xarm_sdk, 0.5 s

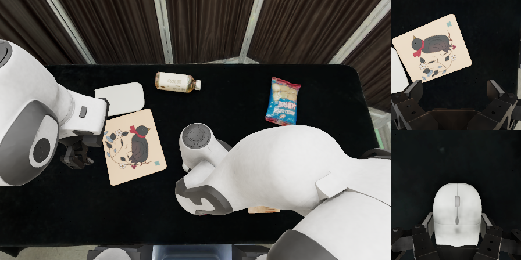R 347 -7 18, 0 0 -100, -95 32 0, 58. L 332 249 312, 2 2 -100, -100 2 -2, 85. Camera 159 -11 857, 37 1 -93, 4 -100 0
right.set_servo_cartesian([347.3, -7.2, 17.8, 179.9, -0.3, -108.8])
right.set_gripper_position(575)
left.set_servo_cartesian([331.9, 249.3, 312.3, -179.1, 0.9, -91.0])
left.set_gripper_position(849)

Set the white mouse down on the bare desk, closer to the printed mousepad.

right.set_servo_cartesian([347.9, -7.8, 19.3, 180.1, -0.3, -108.5])
right.set_gripper_position(850)
left.set_servo_cartesian([333.3, 224.3, 297.3, -179.2, 0.9, -92.3])
